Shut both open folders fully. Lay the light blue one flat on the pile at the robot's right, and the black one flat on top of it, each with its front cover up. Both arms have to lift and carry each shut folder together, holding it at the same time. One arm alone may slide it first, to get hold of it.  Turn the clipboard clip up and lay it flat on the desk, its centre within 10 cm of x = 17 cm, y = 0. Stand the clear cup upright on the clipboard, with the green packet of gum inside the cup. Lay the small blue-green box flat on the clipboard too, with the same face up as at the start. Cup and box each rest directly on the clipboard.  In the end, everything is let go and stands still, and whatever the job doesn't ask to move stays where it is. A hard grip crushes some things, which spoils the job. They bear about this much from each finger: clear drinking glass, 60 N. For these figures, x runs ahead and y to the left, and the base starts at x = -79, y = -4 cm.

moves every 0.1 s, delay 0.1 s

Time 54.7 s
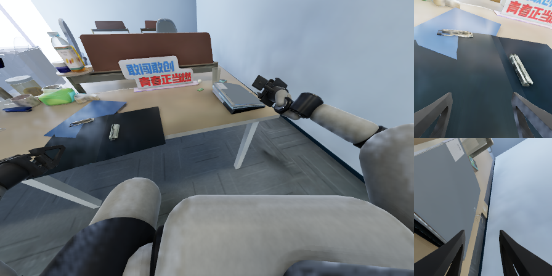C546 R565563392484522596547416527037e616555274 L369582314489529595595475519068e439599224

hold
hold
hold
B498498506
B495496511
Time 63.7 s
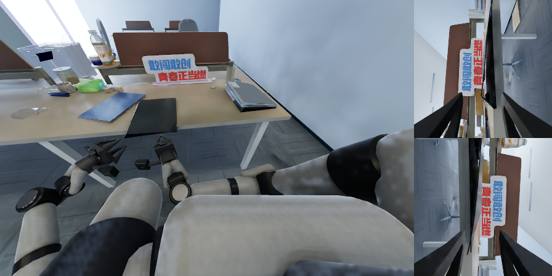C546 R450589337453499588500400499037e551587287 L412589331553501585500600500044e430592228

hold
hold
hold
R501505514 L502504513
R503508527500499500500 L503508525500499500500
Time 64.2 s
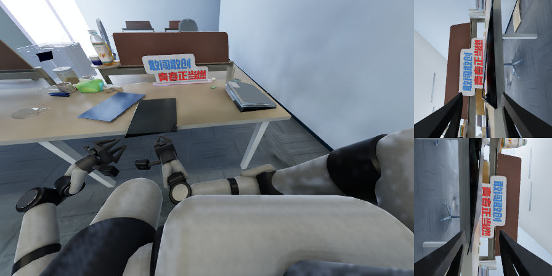C546 R450590338453499588500400499037e551587287 L412589332553501585500600499044e430592228

R506509531 L503506528
R505508523 L498501523
R501505518500499500500 L497502519500498499500
R500502516 L497501516e495498510
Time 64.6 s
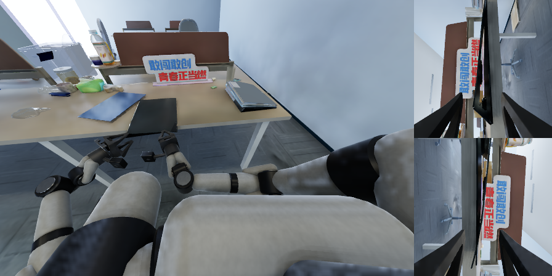C546 R450592349451501587499400500037e552588288 L414591342553502585499600499044e429592235

R501501513 L497502512
R500501510 L497503509
R499499509 L496500509
R499497509 L497499509
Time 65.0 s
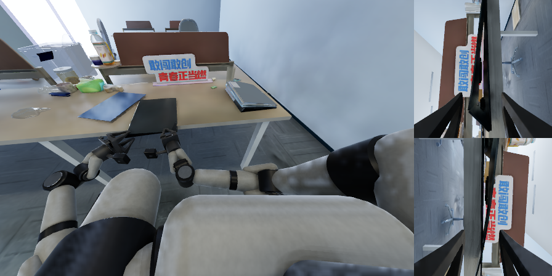C546 R450594353451501587499400501037e551587288 L414592346552501585499600499044e428591238

R499498508 L497501508
R499498508 L496501508
R499498508 L496501508
R499498505501500501483 L498500505501500500479
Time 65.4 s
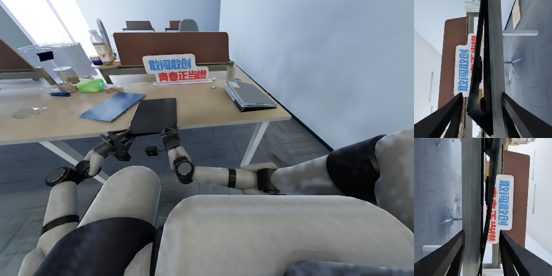C546 R450594356451501587499400501037e551587289 L413592349552501586499600499044e427591241

R500498503501500501483 L498500502501499500479
R501498501501500500490 L499501501500499499487
R501498501
R501499501 L498501501
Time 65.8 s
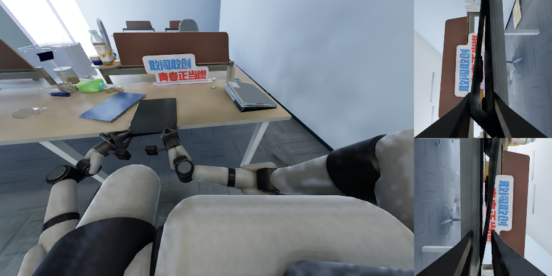C546 R449593357451501587499400500019e550587289 L413591350552501586499600500024e427590242

R501498501 L498500501
R501500501500501501481 L499500500500500500477
R501500500500500501481 L500500500500500500477
R500501500500500500491 L500501500500500500477
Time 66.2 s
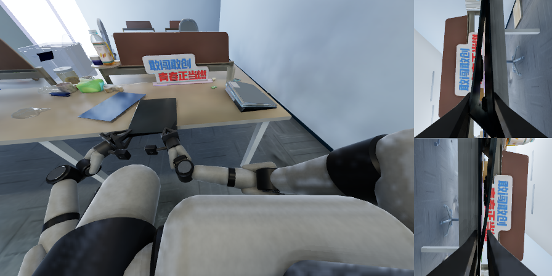C546 R449593357451500587500400500010e550587289 L412591350551501586499600500023e427590242

R501500501500500500491
R501500500500500500491
R501501500
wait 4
R500484500 L500484500
R500467500502500500491 L500466499502500500490
R506454502503501501491 L505455501504500501490
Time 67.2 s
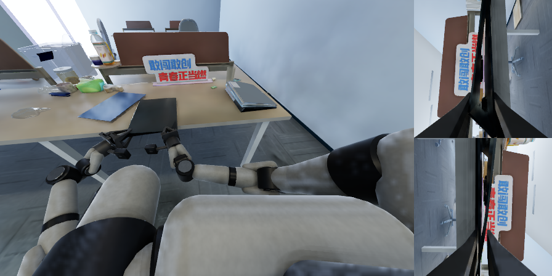C546 R450590357451501587499400501010e551586290 L413589350551501586500600499023e426590241

R511453504504501501491 L510455503504500502490
R523471506 L522472505
R531488508 L531488507
R537498510500500500491 L536497508
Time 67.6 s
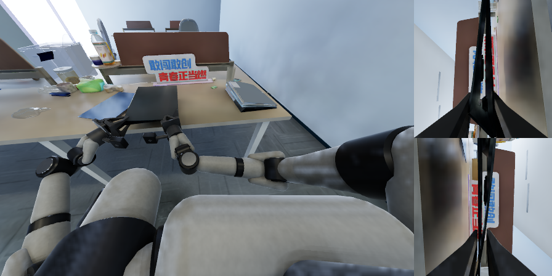C546 R456575358452497588501400497010e557580295 L419574351552498586498600504023e425589238

R523500507 L521499504
R523500507 L522499505
R529497508 L528497507500500501490
R538498511501500501491 L536495509
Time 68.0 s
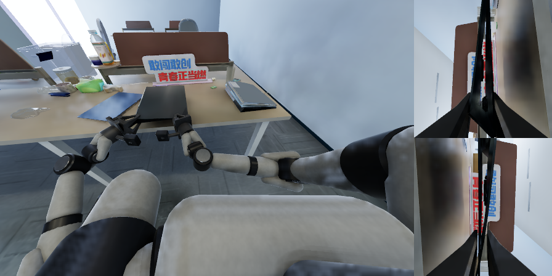C546 R466575361451498587501400498010e568579294 L429573354551499586499600502023e428592236

R524500507 L523498505
R524500506 L523498505
R529498507 L529497507
R538499510 L536497508500499501490
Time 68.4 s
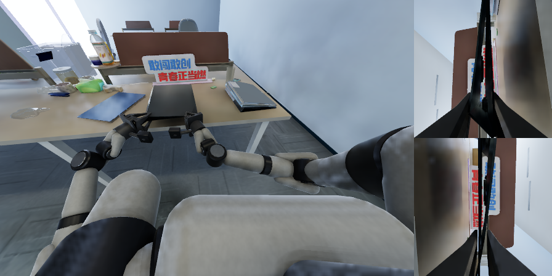C546 R477575364451498587501400498010e578578292 L440573357552499586498600502023e431594236

R525499506 L522497505
R524498506500500501491 L523497505
R530498508 L529497508
R538498510 L536496509
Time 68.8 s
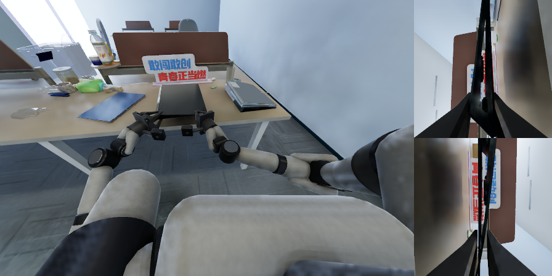C546 R490575367450499587501400499010e588575288 L454573360551500586498600501023e434597237

R524498506 L521496505
R523497506 L522495505e502502504
R530498508 L529495508
R538497510 L536495509500499501490
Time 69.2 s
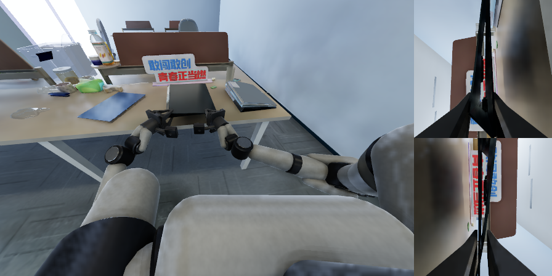C546 R500575370450499587502400500010e595572284 L463572362551501586498600500023e435598239

R524498506 L521495505
R524497506501501501491 L521494505
R530497508 L529495508
R538497510e519494484 L536494509
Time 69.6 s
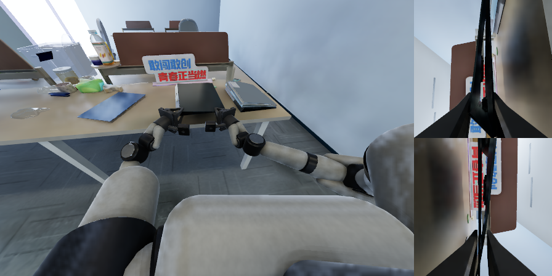C546 R511575373451499587502400500010e602569280 L474572365551502586497600500023e437600242

R524496506e511500488 L521494505502500502490
R523498505500500501491 L521494505
R530499508 L528495508e513506514
R538496510 L535494509e516507517
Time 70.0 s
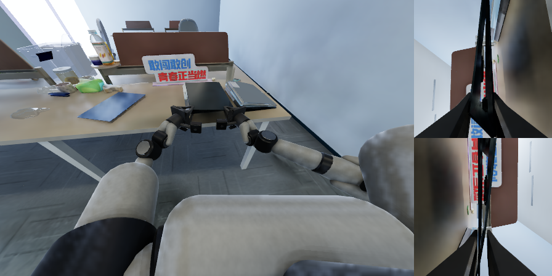C546 R522574375451499587503400501010e608566276 L485571368551502586496600500023e440601246

R523496506 L520494506
R523497506e507501491 L521495506500499501490
R529498508501500502491e508502489 L528496508
R538498510 L535497510
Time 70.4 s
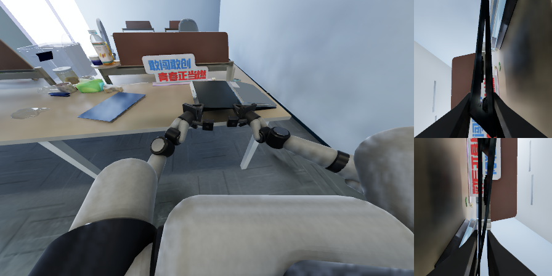C546 R533573378450499587503400501010e612562272 L497570371551502586496600500023e444602251

R523499506 L521496507
R523498506 L521496507
R529497508e505501492 L528496508
R537497509500500501491e506501490 L535495510
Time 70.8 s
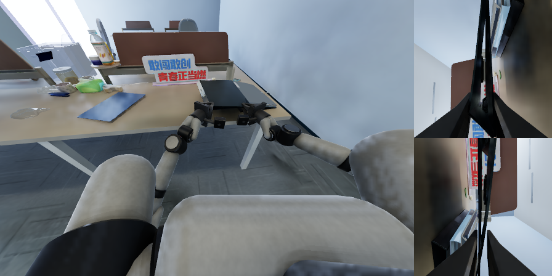C546 R546572382450498587503400500010e615559269 L510569374551502586495600500023e449603257

R523500506 L521497507
R522501506 L521498507500499501490e507498514
R529499508 L528497508e510496518
R537496510e503504494 L536494510
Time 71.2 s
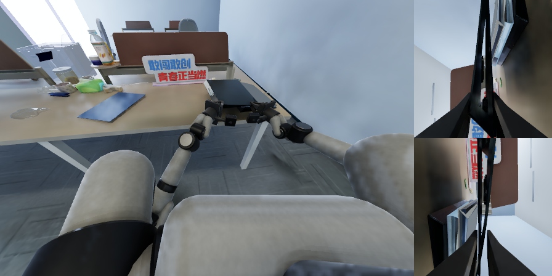C546 R556573384450499587504400502010e617559267 L519569376551503586495600499023e454603262

R523497506e500512494 L521494507
R523500506 L521496507
R529503507 L528498508499499501490
R537500510500500502491 L536496511
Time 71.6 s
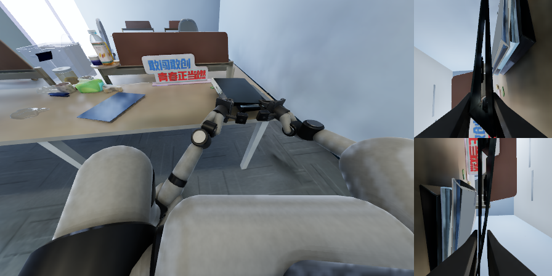C546 R567572387450499587504400502010e618560265 L530569379551504586494600499023e459602268

R523495507e497512498 L522493507
R523493507e496516499 L521492507e511494516
R528497508 L527494508e514492518
R534499509 L532497510
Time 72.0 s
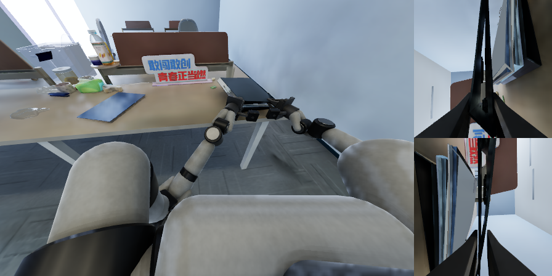C546 R578572389450499587505400502010e617562265 L541568382551505586493600498023e466600274

R522494507 L520494508
R518490506e495511504 L516491507
R518491506e494513504 L516493506501499500490
R517496505 L516496506
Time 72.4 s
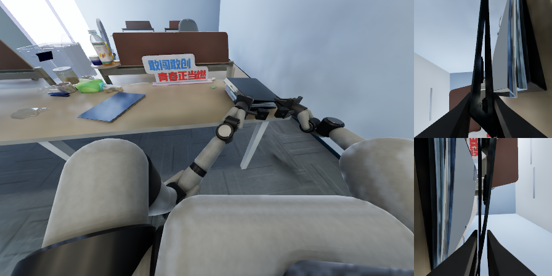C546 R588571392450499587505400502010e616563266 L551568384551506586493600498023e472598279

R513499505500500502491 L512498505
R510496504 L509495504
R508494504 L508494503
R507496503e495509504 L507496503
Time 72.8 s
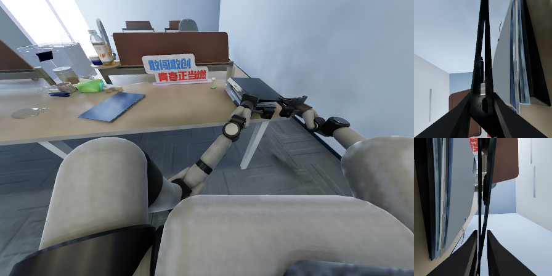C546 R593572393450500587506400503010e615565268 L557568385551506586493600497023e476596281

R507497503e494511504 L506497504
R507497503 L505497504
R507497503 L505498503
R504494502 L503496502
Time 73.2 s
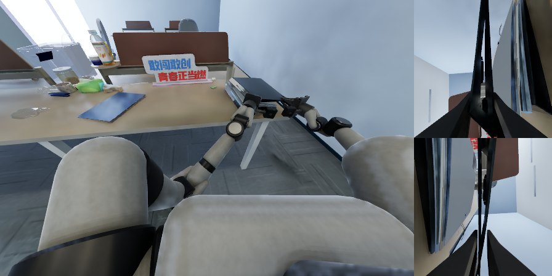C546 R596572394450500587506400504010e614567269 L560568386551507586492600496023e478596283

R501493502 L501495502
R500495501 L499496501
R500495501 L499496501
R500495501 L499496501
R500496501 L499496501
R500496501 L499497501
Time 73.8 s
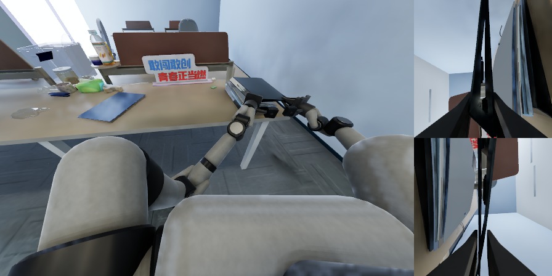C546 R597571394450500587506400503010e613566270 L560567386551507586492600497023e479595283

R500497501 L500498500
hold
hold
hold
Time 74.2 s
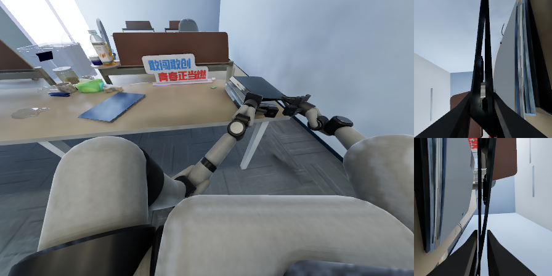C546 R597571394450499587506400502010e613567271 L560567387550506586493600498023e479595284

hold
R498508510498500503491 L498503511498500504490
R495514521496500506491 L496506523496500506490
R492518526494500507491 L493507528494500507490
R492519525494500506491 L493509526494500506490
R494517517495500503491 L495512518495500504490
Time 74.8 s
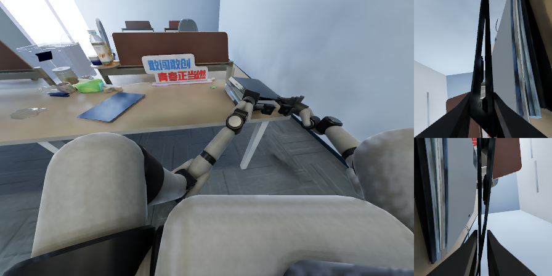C546 R595576402450499587514401507010e608568278 L559569394550513586486599493023e480592288

R496516511495500500491 L497512512496500501490
R498512505490499498514 L498512507490499499490
R498510504484497496500 L498508505484498497490
R499509503480496494512 L496509505479497496514
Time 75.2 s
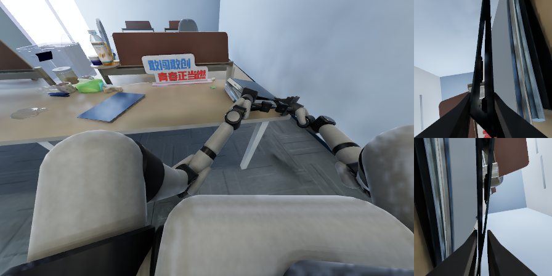C546 R595578406450504587516402514015e604566283 L559569398549519585485598487024e481589291

R497511502480496494500 L495515505477496496509
R497516501479497495513 L495518504477496497522e506493507
R499515501480497495513 L498511503480497497516e506491508
R503506490488498497508 L503504490489499499510
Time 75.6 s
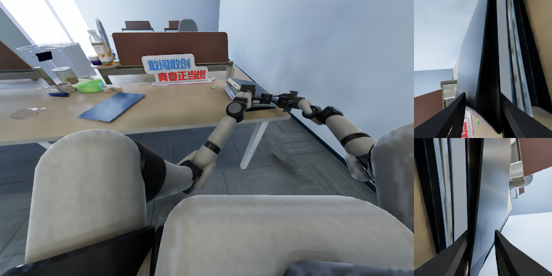C546 R594581407447529579509409540030e607560284 L557573401546540579492591459041e485587292

R504500481496499499500 L506500481497501499500
R506507476497500498500 L507504476
R505519483495500498500 L500512487497500502500
R504517486496500499500 L498513490497500502500
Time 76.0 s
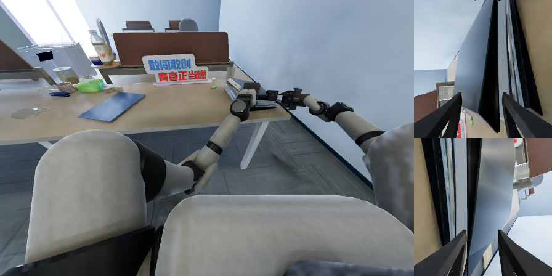C546 R595578402447534577507411544034e611556280 L559570395547542578495589455046e486587292

R501510487 L501508488
R501510486 L502504487
R502515487497500499500 L501505490
R501517488496500499500 L500508491
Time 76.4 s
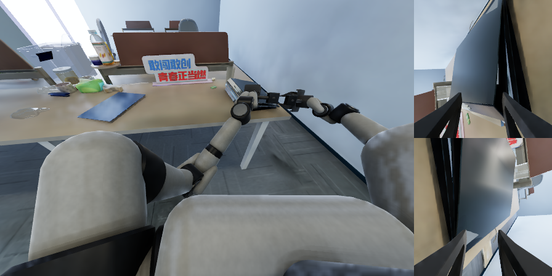C546 R596576399447533578507410543034e614554276 L560570392547542578495589455046e485589290

R501516488496500499500 L500511490
R501513488497499499500 L500510490
R501513490497499500500 L500508491
R500514493496500500500 L500508494
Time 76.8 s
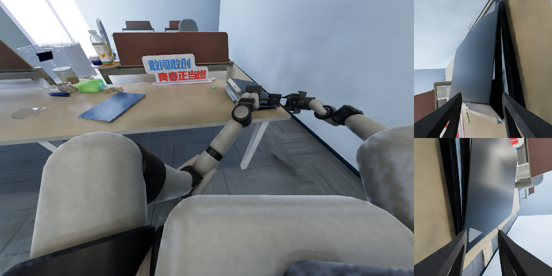C546 R597577396447534578507410544034e616553273 L560570389547542578495589455046e485590289

R497512494497499499500 L499509497
R497511496 L499509498
R499513496497500499500 L499509498
R499513496497500500500 L499509498
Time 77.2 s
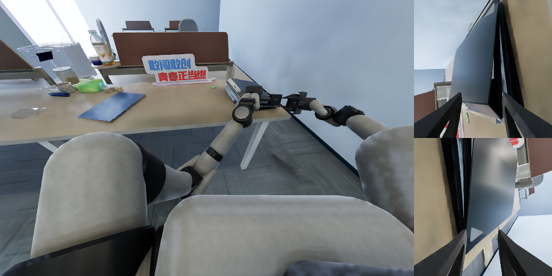C546 R597577395447534578507410544034e616552273 L560570388547542578495589455046e485590289

R499513496497500500500 L499509498
R499511497 L500507498
R500506498 L500503498
R500502500 L501502499
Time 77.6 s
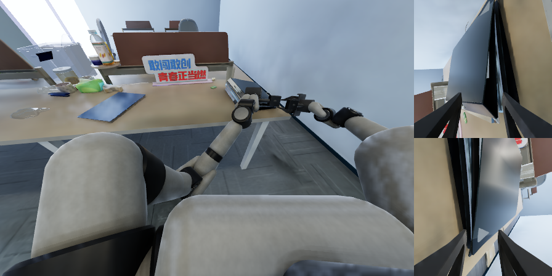C546 R597580394447535577507411545034e617553272 L560572388547544577494588453046e484590288

R500502500
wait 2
R500487495498501501500 L488496496500499500500
R500473490497502502500 L477492493
R502467488498502502500 L472490492501498500500
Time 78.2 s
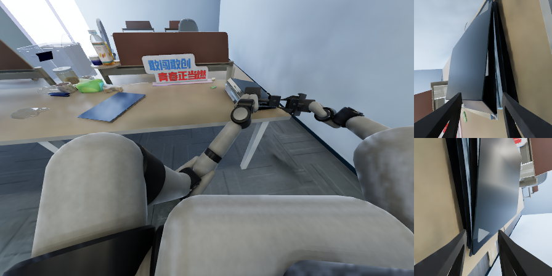C546 R596578393447536577509412547034e618550271 L558571386547544577494588453046e483591288

R503476491496505503500 L468498498
R500486494494507505500 L463504501500498501500
R496490493494507506500 L460506503
R498494496497504504500 L476505500e481503496
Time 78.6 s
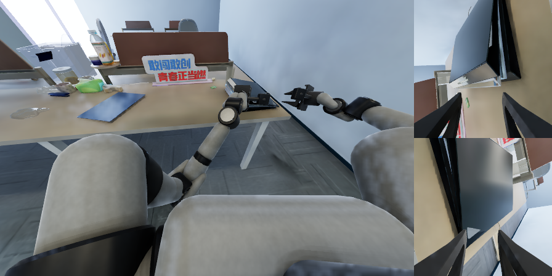C546 R595569389451538578520417553034e621539265 L543569386544543579495589454046e474594285

R499494496497505504506 L476504501500499500500e480502496
R498493496495507507506 L470503501
R496491494494507507500 L461501503502498500500
R499490498497504504500 L474503502
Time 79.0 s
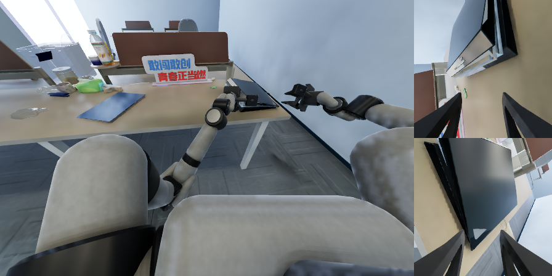C546 R595568388453540579529423556039e622534263 L533570386543543579495589454046e468595283

R499491498497505504500 L477505500
R497493496495507506500 L471501500500500500500
R495491494494507507500 L459501503501497500500
R498490498498504504500 L477504500
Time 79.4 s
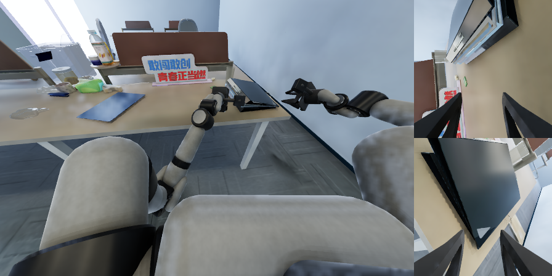C546 R593566386456542580540430559039e622528261 L520570387541543580495589455046e462597279

R499491498498505504505 L478504500e482499494
R497493496495506506505 L471501501501500500500e478498494
R495492494494507507500 L459500504502498501500
R498489498498505504500 L477500501
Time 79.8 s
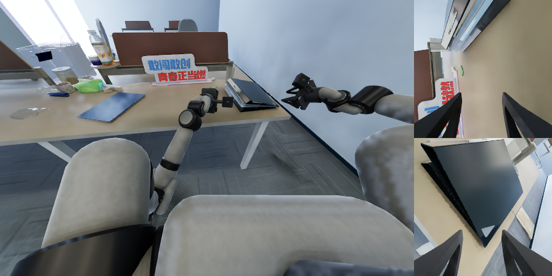C546 R592564384459544580550438560042e621524260 L508572387540544581495589454046e455597276

R498491498497505504500 L478502500501499500500
R498493496495506506500 L472500500
R495491495494507507500 L460500503502498500500
R497490498498505504500 L476501501
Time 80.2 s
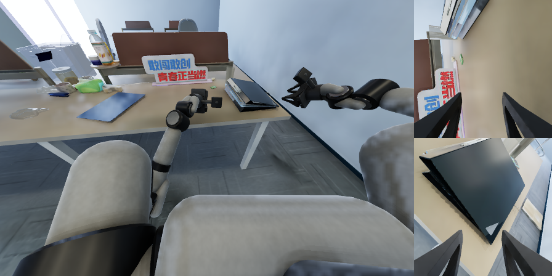C546 R591561382463547580561448559043e621520258 L494573388537544582496589454046e450597273

R497491497498505505505 L478501500
R497493495495506507505 L473499500502500499500
R496492495494507507500 L460500503502497500500e481496491
R497489498498505504500 L478502501e486496494
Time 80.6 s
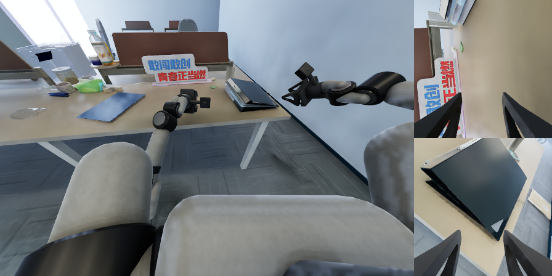C546 R590559381465549580569456558046e620517257 L485574388536543583496589455046e446597270

R497492498497505504500 L476501501501499500500
R497494496495506506500 L470502501502499500500
R495491495495507507500 L460504502502498500500
R495491498497504505500 L476505500
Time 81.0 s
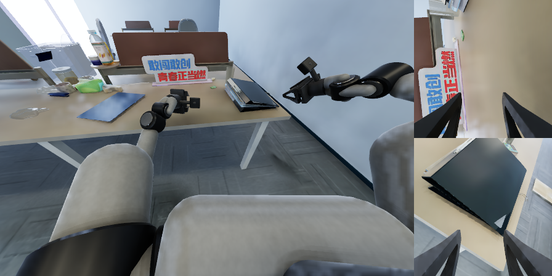C546 R589557379468552579577466554046e620515257 L473574388535542584496590456046e441596268

R496492498497504505505 L476503499501498500500
R495493496495506507505 L471501498
R496490496495508507500 L460502498502497500500
R495491498497504504500 L474502499
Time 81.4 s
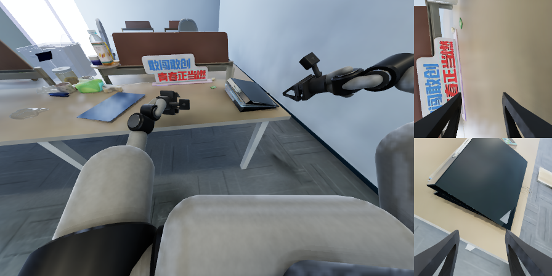C546 R588555378470555578584476549050e619514256 L462575388532542585496590457046e439595265

R494493498497504505500 L478503497501498499500
R494493496495506507500 L470501495502497500500
R495489496495507507500 L460502494502496500500e488496487
R497491499498505505500 L476503496e490496491
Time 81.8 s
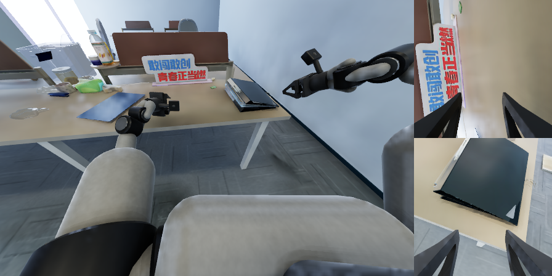C546 R586553375471558576589487544050e619513257 L450575386529541587498591458046e436595262

R497492499497505505505 L476503494501498500500
R498493497495507506505 L470500492503497500500
R496490497495507507500 L461502490503495500500
R498491499498505505500 L477503493501497500500
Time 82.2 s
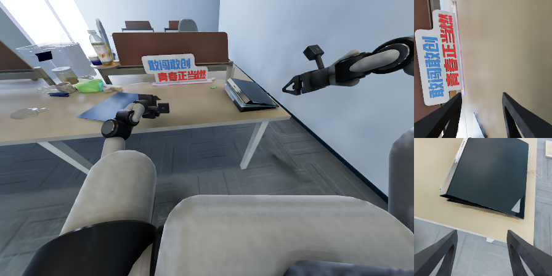C546 R585550374472561574593497537054e619513257 L438576383525539588498591460046e433594258

R500496500 L478503493502498500500
L472501490503497500500
L461501488503495500500
R501499501 L477503492501497500500
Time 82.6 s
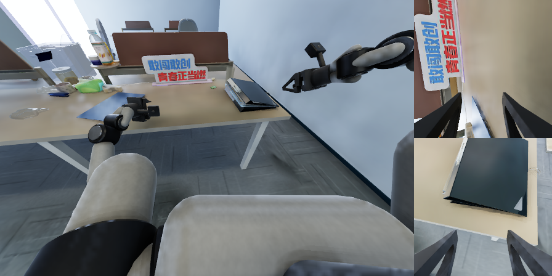C546 R584549373472562574594500535054e618513257 L425577379519538591499592462046e432594254

R501498501 L477502492502497500500
L471499489503496500500
L462501487503495500500
L477502492502497500500e494497492
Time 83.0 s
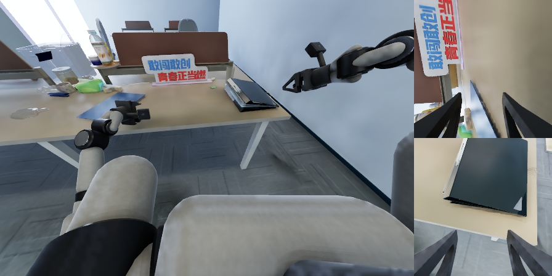C546 R584549373472561574594500535054e618513257 L416578375515537592500593463046e432594251

L477501492502497500500e493496492
L470499489503497500500
L461500486503495501500
L477501491502497500500
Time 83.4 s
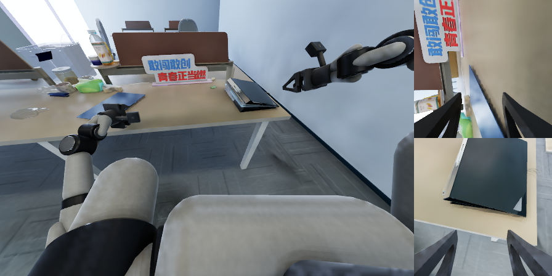C546 R584549373472561574594500535054e618513257 L405579371510535593500594465046e430593248

L478500492502497500500
L471499490503497500500
L462500486504495500500
L476500491503497500500
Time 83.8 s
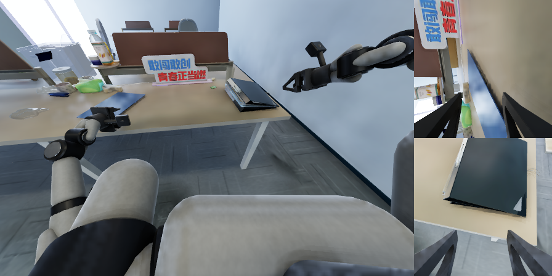C546 R584549373473561574594500535054e618513257 L392580367504533594502594467046e429592247

L477500492502497500500
L471498490503496501500
L464497487504495501500
L476498491503497501500
